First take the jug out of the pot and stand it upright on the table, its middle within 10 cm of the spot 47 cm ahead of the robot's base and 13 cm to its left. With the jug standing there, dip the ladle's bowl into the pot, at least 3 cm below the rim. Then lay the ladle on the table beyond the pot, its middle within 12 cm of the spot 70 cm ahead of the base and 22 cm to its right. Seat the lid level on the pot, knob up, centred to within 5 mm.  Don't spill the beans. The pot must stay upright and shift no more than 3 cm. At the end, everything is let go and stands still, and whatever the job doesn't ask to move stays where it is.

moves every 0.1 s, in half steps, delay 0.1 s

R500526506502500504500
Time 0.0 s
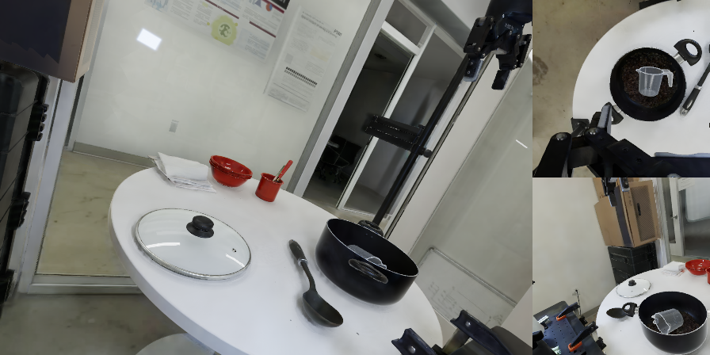C515 R593462395523597502411521460084e616382281

R502554510506500506500
R505600520511502511500
R509636526515504515500
R511662529515504519500
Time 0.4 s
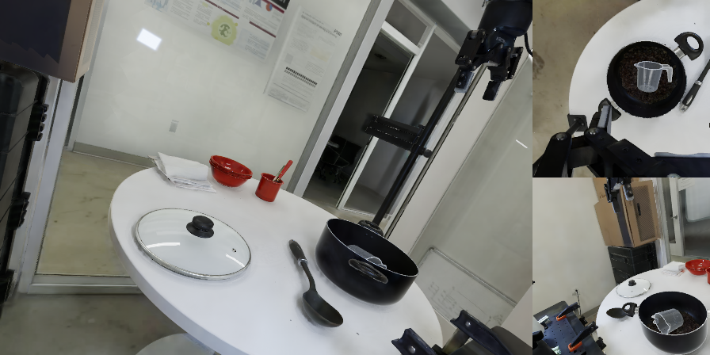C515 R592470398519598506411520460084e616382282

R513672529517506521500
R511672529517506521500
R511670529517506521500
R509668530517506521500
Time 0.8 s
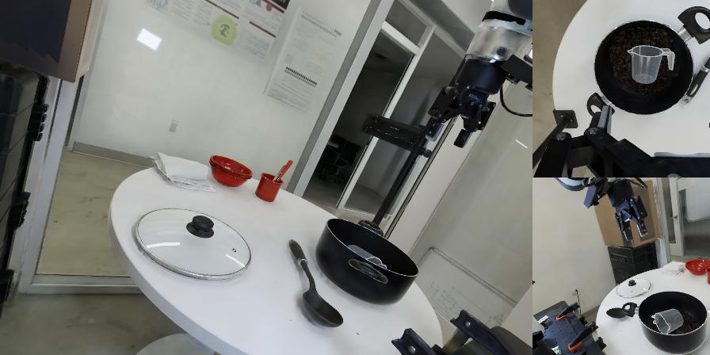C515 R594496403510598514408515463084e615382289

R510670534517506521500
R512672535517504521500
R514674537517502519500
R514658537515500511500
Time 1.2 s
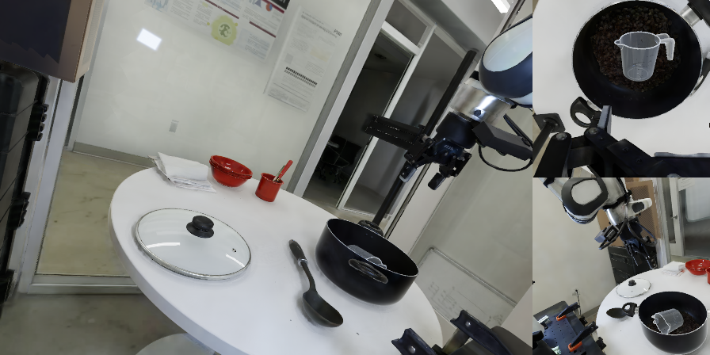C515 R594523407496597524406504468084e609384309

R512628531510498507500e481558649
R508632532510498505500e532576661
R506598534508498506500
R502598536508500508500
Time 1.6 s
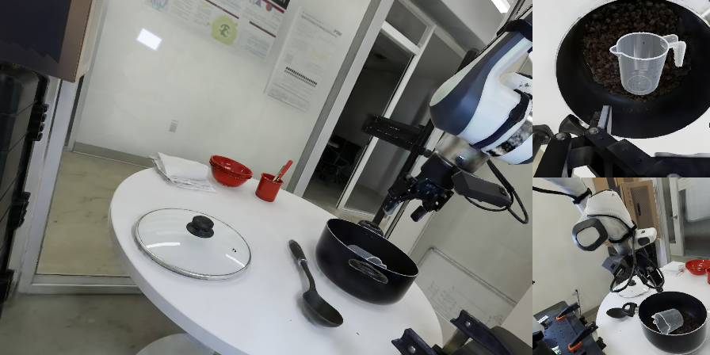C515 R595540408494596529405503468084e606391327

R500602538508500510500
R494594536506500510500
R494588532506498508500
R493560528504498506500
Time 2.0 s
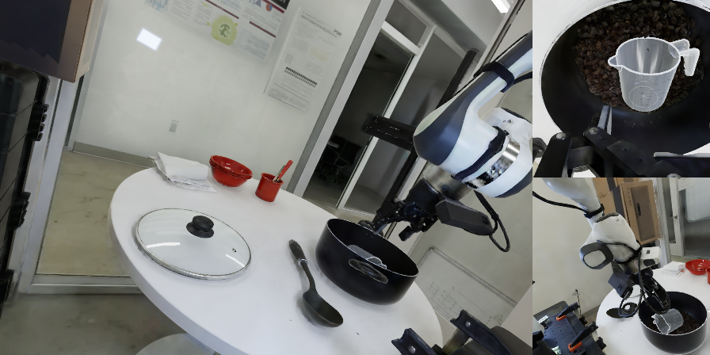C515 R596554410491595531405501469084e615401342

R493534526504498504500
R495512522
R497498520
R499494516
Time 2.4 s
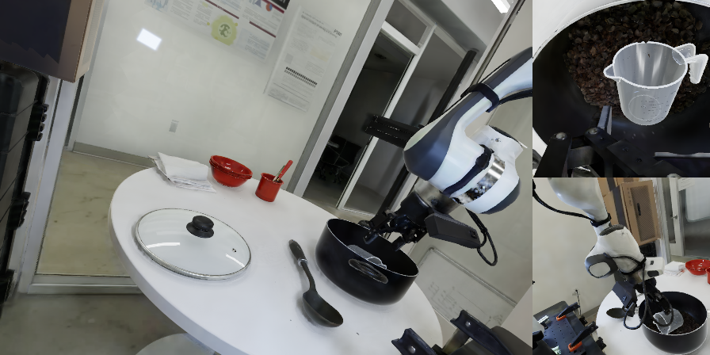C515 R595560412489594532405499470084e618407349

R501496514
R500498510
R502500506
hold
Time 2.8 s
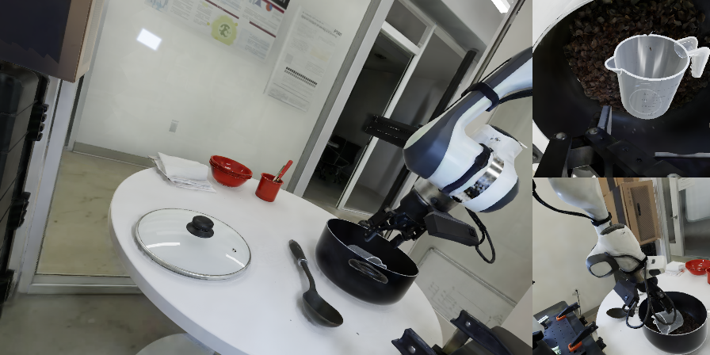C515 R595559414489594533405500469084e619407349

hold
hold
hold
hold
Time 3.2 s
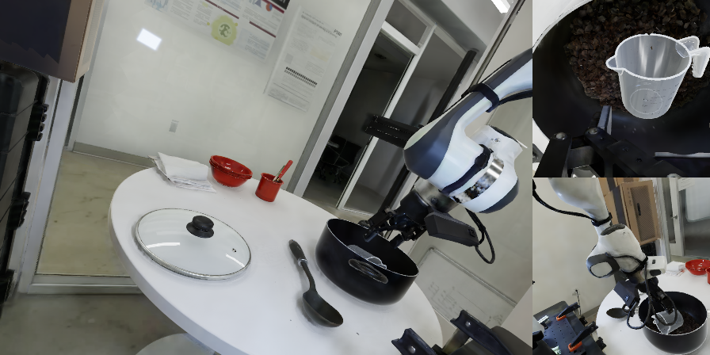C515 R595559414489594533405500468084e619408349

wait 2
R498522508
R495544516
R493574526500498498500
R492598534
R492598534
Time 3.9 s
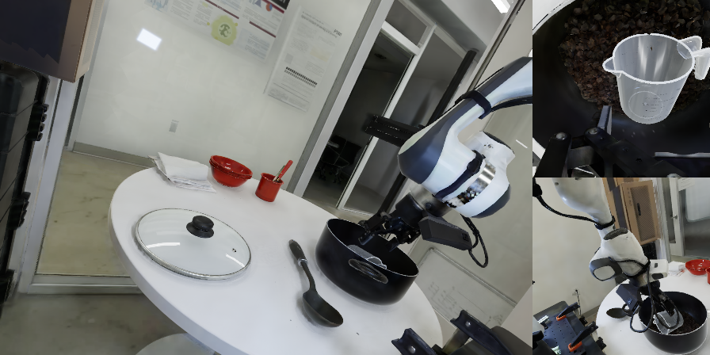C515 R595564415488594533405499468084e620412353

R492590532
R493572526
R497554524
R499538520
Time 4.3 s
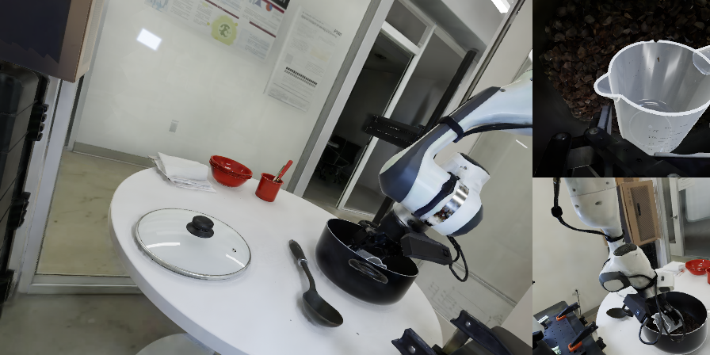C515 R593576419488594532405499468084e620423360

R501528516
R500518510
R500510506
R502506504
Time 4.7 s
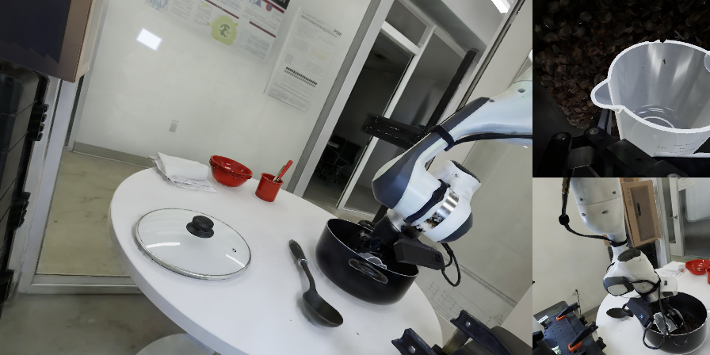C515 R593580421488594533405499468084e620428362

R502504502
R502502502
hold
hold
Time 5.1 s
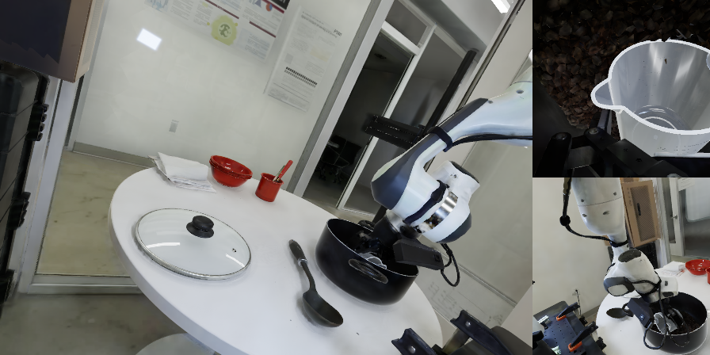C515 R593580421488594533405499468084e620428363

hold
R500500500498502500460
R502498500498502500460
R502498500498502502460
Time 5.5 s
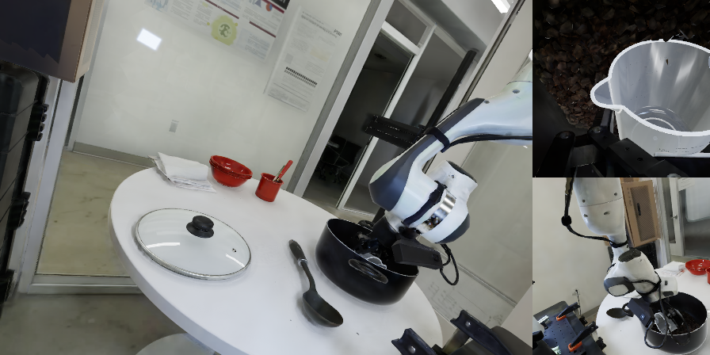C515 R593581421489594533406501466078e618428363

R502498498498502502460
R502480498498502502460e491476488
R502460498498502502460e489458479
R500412496
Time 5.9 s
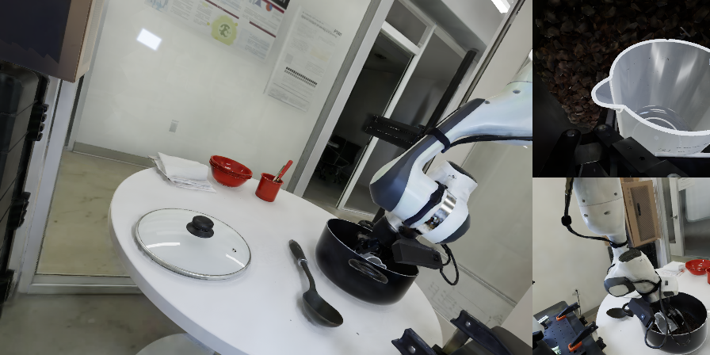C515 R593580422489594534406501467075e618427362

R497368488
R493334484
R495316478
R496340468494498500490
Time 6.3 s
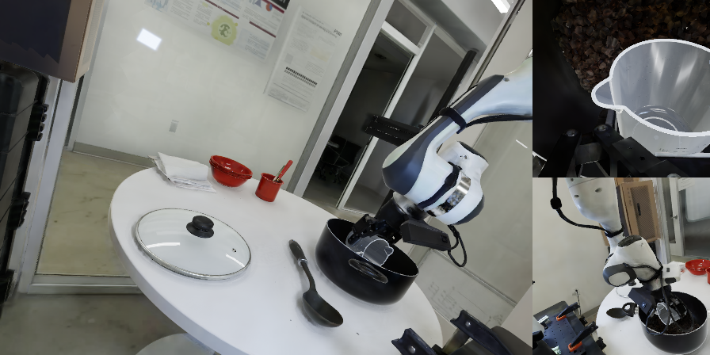C515 R593566426489593535405501468075e616416356

R498368460494500498490
R500418458494500498490
R500456460494500498490
R502484466494500500490
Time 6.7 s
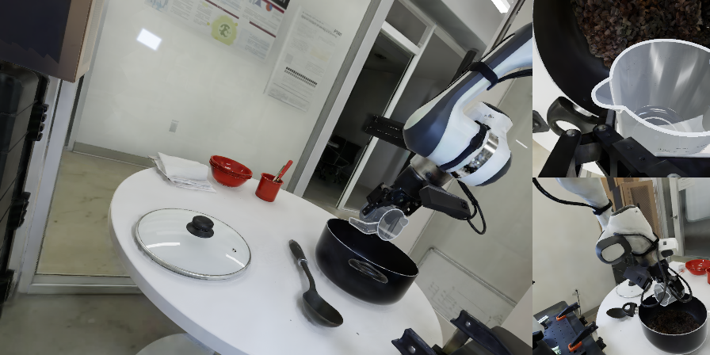C515 R593548425489593535406501467075e613402343

R505496472494500500490
R503498476494500500490
R503496480
R503494484
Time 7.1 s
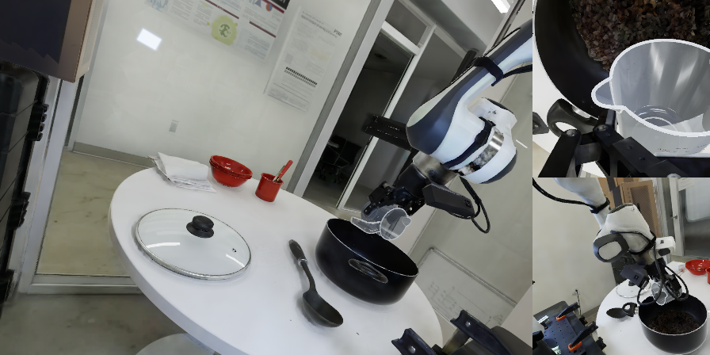C515 R593547423489593534406501467075e612400341

R503492490
R502492494
R502496496
hold
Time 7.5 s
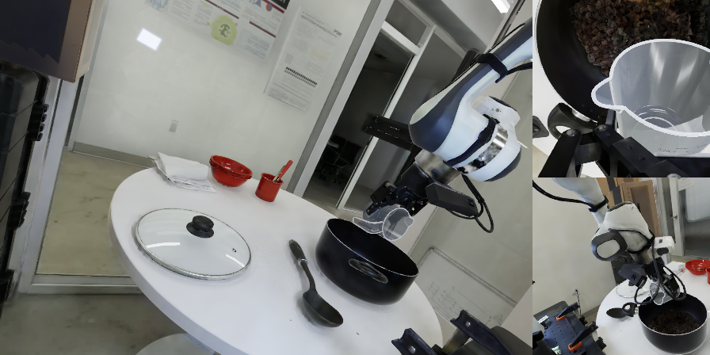C515 R593546421489594532405500467075e612399340

hold
hold
R498502502
R498502502
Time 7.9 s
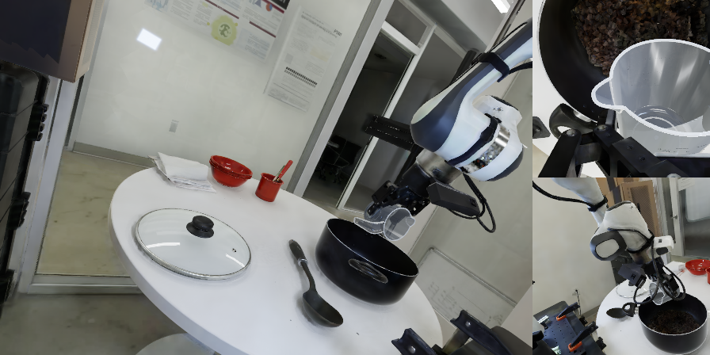C515 R593546421489594532405500468075e612398339

R496502502
R498502502
R498502502
R498502502
R500502502
R500502502
R500502504
R500502502
R500502502
R500502502
R479506481488500497490
R458508458476502493490
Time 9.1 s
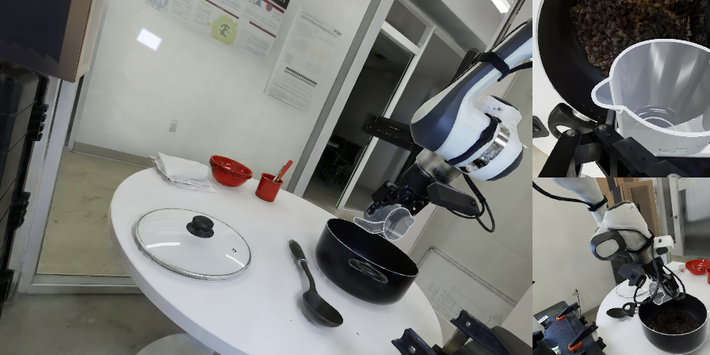C515 R593546420489594532406500467075e610398339

R431506437461502488490
R425492444465504488490
R404484423455508484490
R395488401443508481490
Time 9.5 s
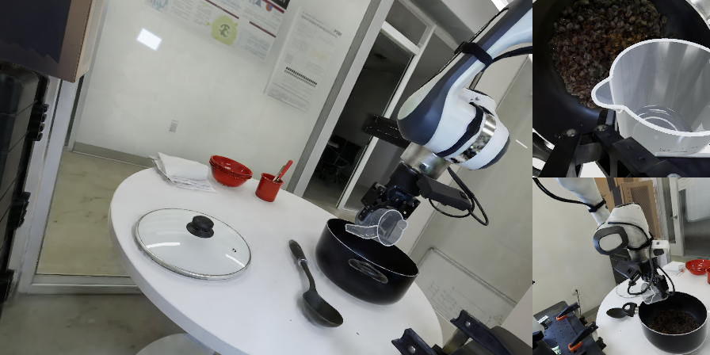C515 R584550411493599513406498466075e598397336

R390492385433510475490
R386496382428510472490
R386500386428510470490
R388510389428508468490
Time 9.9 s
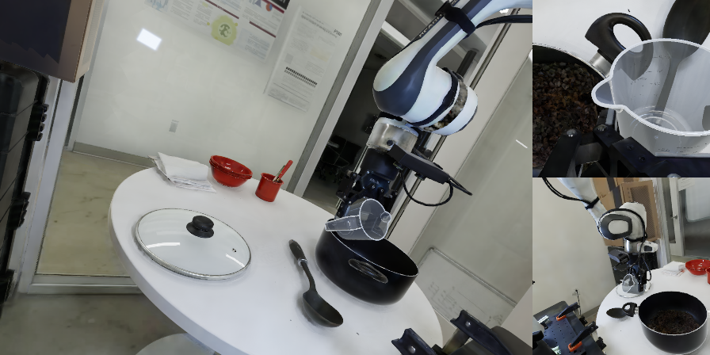C515 R565549391501597477405494468075e588397331

R387520394426506466490
R383536394426506466490
R377548396424508466490
R385582408428508466490
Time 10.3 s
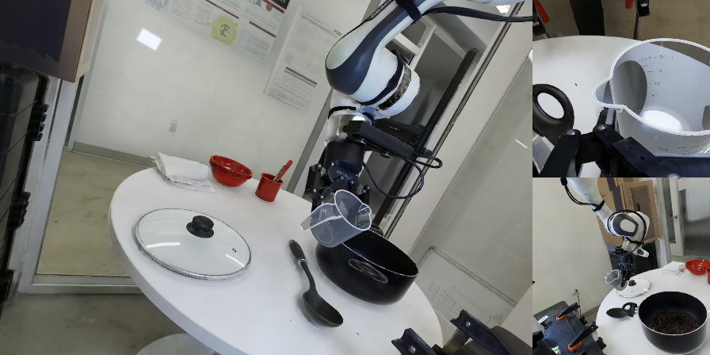C515 R548548370513580441405494471075e578407337

R396610421434506467490
R427638452449504473490
R451656474461504476490
R474640497477504479490
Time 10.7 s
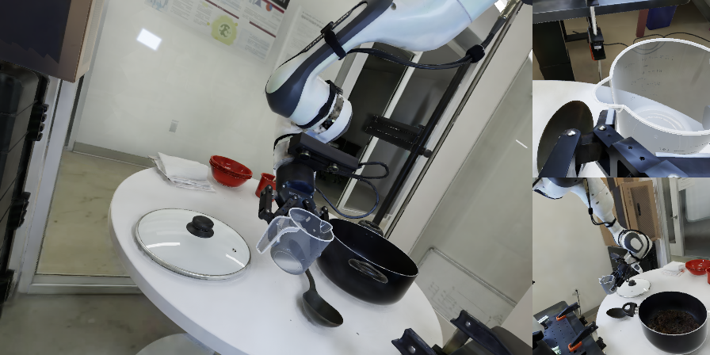C515 R534560356520555419404494473075e567429349

R487618511487506483490
R491584516495506486490
R491560516499504488490
R493540514501504488490
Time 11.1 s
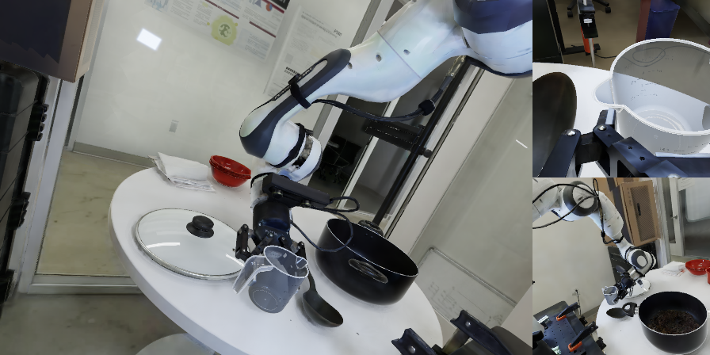C515 R532576355521547414404495474075e563450354

R495530510501504488490
R496522506501502488490
R500518504501502488490
R502514504503502488490
